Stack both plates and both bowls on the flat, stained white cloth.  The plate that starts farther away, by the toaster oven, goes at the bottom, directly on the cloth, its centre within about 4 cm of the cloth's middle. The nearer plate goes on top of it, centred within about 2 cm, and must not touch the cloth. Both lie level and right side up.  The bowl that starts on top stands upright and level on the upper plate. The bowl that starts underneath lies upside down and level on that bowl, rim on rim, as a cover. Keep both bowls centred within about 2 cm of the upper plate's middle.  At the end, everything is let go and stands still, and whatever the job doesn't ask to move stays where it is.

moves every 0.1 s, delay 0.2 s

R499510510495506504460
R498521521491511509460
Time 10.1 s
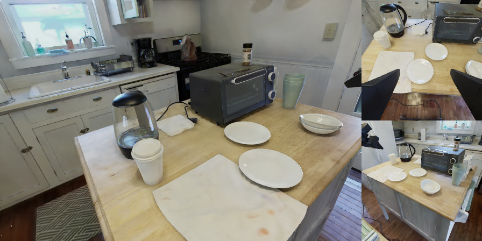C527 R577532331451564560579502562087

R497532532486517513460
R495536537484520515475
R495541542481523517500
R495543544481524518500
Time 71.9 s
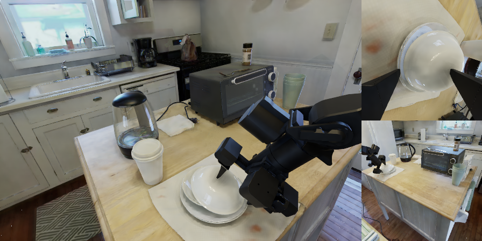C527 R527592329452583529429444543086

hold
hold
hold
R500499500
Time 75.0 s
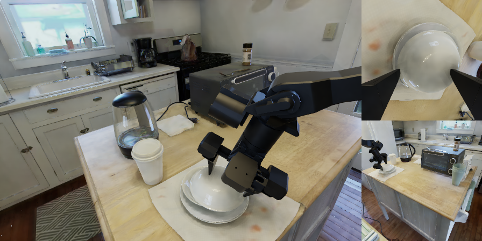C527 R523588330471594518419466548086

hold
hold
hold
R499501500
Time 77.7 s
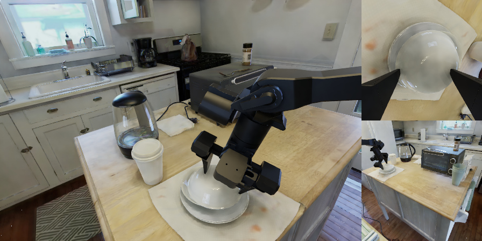C527 R521588332474595517418469549086

R498500501
R498500501
R498499501
R498500502
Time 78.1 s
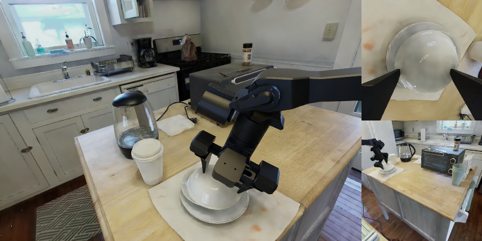C527 R520588332474595517418469549086

hold
hold
hold
hold
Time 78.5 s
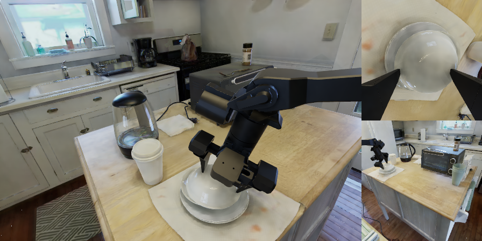C527 R520588332474595517418469549086

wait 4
R499500500
R499500501500500501500
hold
R499501500501500501500
R498501500
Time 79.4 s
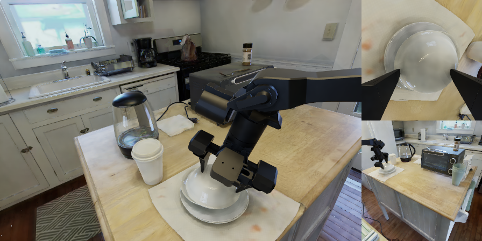C527 R520588332473595517419468549086

R499500502501500502500
R498500501
R498500501501500502500
hold
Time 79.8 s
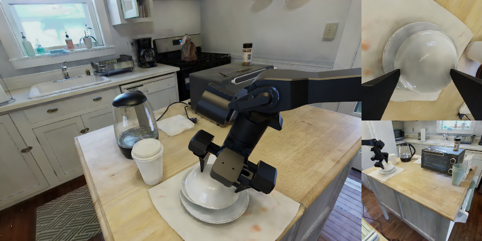C527 R519588333472594517419467549086

hold
hold
hold
hold
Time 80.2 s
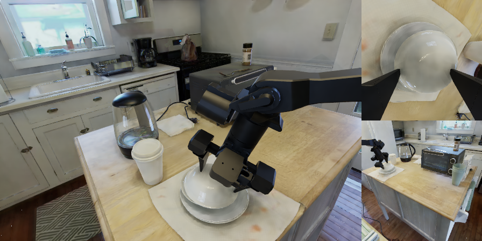C527 R519588333470594518420465548086

R499500501
R498500501
R498499501
R498500501501500501500
hold
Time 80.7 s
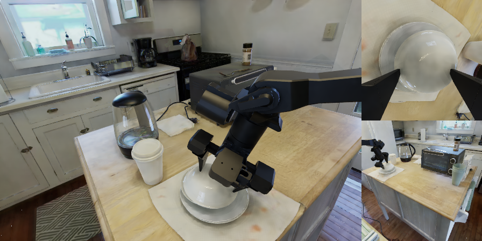C527 R518588333470594518420465548086

R498500501
R498500501
hold
hold
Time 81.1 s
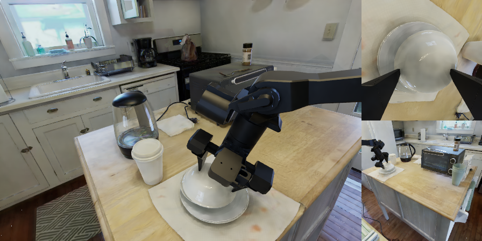C527 R518588334469593519420464548086

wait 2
R500500500
R500499500
R500499500
R501498500
R501497499
R502497499
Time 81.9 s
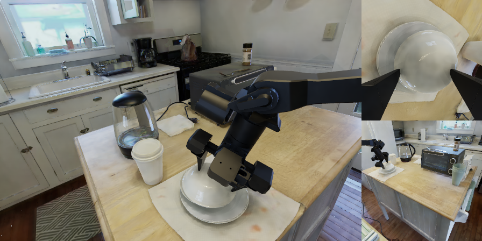C527 R518588334469593519420464548086

R502497499
R502497499
R502496499
R503495498
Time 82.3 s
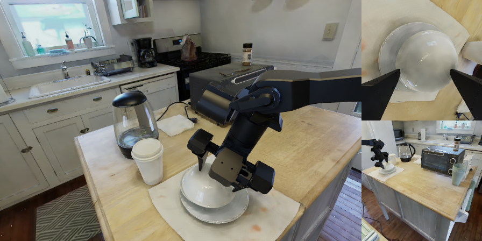C527 R518587333470593519420464548086

R502496499
R501498499
hold
hold
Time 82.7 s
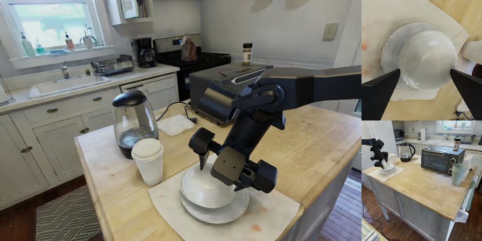C527 R519586333469593519420464548086

R501498501
R500498501
hold
hold
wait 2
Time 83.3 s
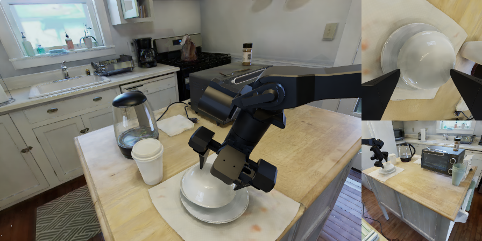C527 R519586333469593519420464548086

R504501499503500506500
R506501496506500511500
R507500496508500516500
R509499496510500517500
R508500496510500517500
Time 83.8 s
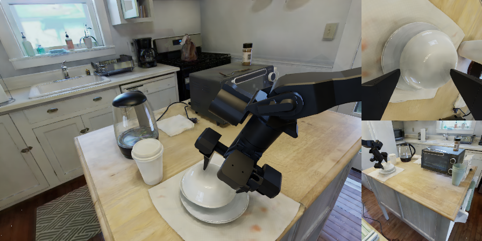C527 R521587332458587525425451545086

R507502497509500515500
R502503499505500510500
R499506501503500505500
R495505502501499503500
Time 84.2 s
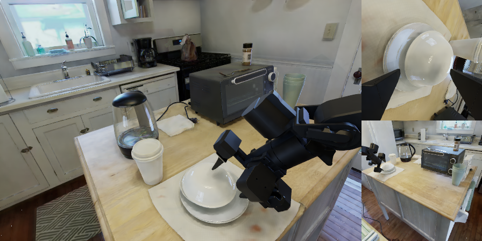C527 R523588331442574534437432538086

R495507503
R495506503
R495504503
R496502501
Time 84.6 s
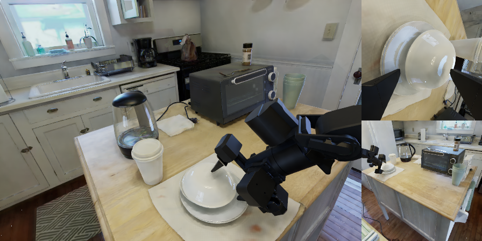C527 R522591332440572535438431538086

hold
hold
hold
hold
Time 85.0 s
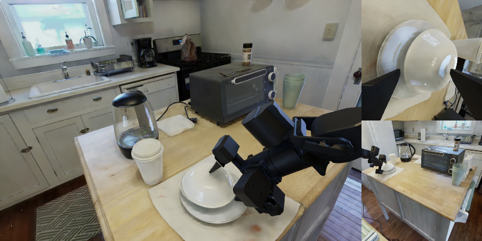C527 R521592332440572535438431538086

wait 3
R499500500
R499499501
R497499501
R498499502
R498498502
R498498501
R498496501
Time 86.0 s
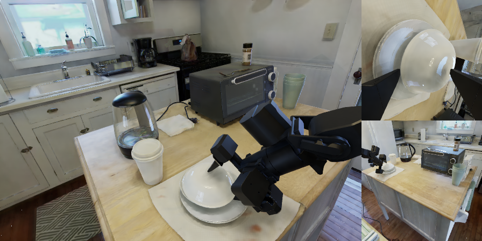C527 R520592333440572535438431538086

R499496501
R500497500
R500496500
R499497500
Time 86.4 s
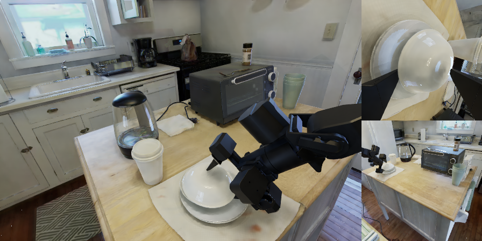C527 R520591333440572535438431538086

hold
hold
hold
hold
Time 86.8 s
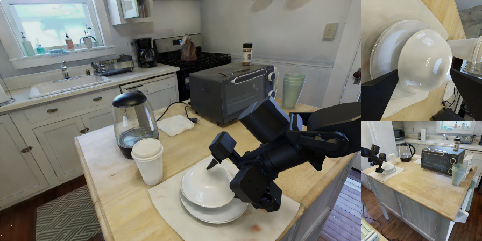C527 R520590333440572535438431538086

R500499501
R500497501
R499497501
R499498501
R498498501
R498500502
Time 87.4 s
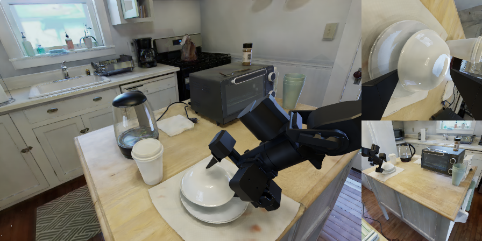C527 R520589333440572535438431538086

hold
hold
hold
hold
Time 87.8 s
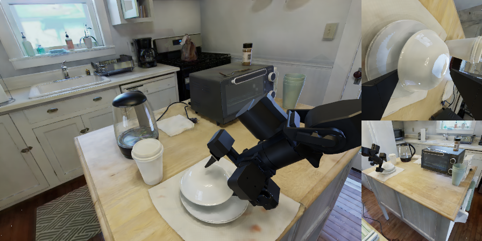C527 R519589333440572535438431538086

R501501500
R501501499
R504503498
R505502497
R510498495
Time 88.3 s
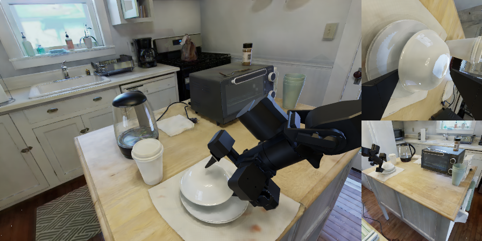C527 R520589333440572535438431538086

R513493493
R517483490
R520476488
R521468488
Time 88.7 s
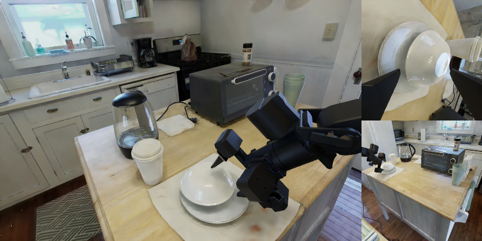C527 R524586330440572535438431538086

R521463488
R519464489
R516467491
R509481496
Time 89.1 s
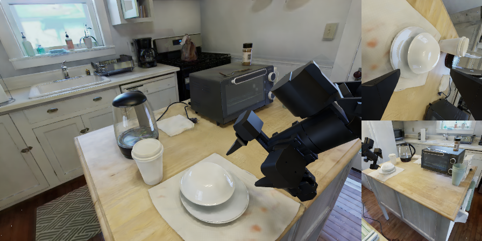C527 R531574327440572535438431538086

R503494499
hold
hold
hold
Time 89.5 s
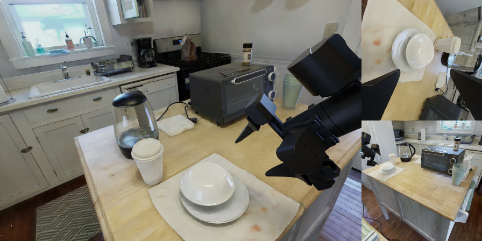C527 R534566325440572535439431537086

hold
hold
hold
hold
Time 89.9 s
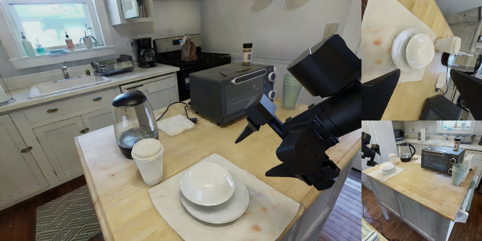C527 R534567325440572535438431538086

hold
hold
hold
hold
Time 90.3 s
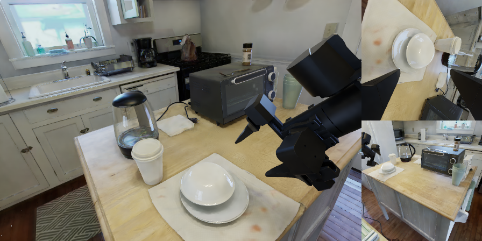C527 R534567325440572535438431538086

hold
hold
hold
hold
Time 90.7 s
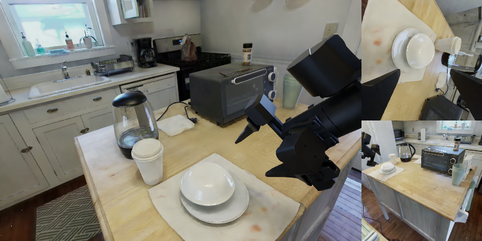C527 R534567325440572535438431538086

done
